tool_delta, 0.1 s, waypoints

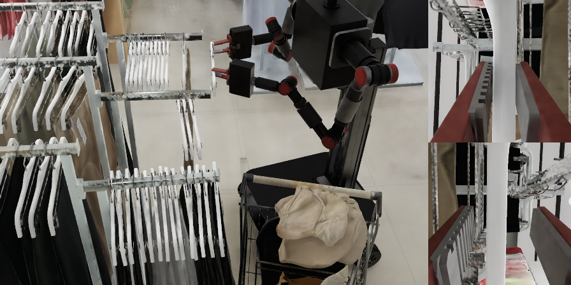R 9 1192 1993, -94 -1 -35, 1 -100 0, 33. L 6 1194 1807, -91 1 41, 1 100 -1, 13. Base. Head 0 32. Camera 2384, 0 66 75, 100 0 0

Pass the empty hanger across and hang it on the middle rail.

R504500489501499500501 L500499500501500500487 B500500499 E500500
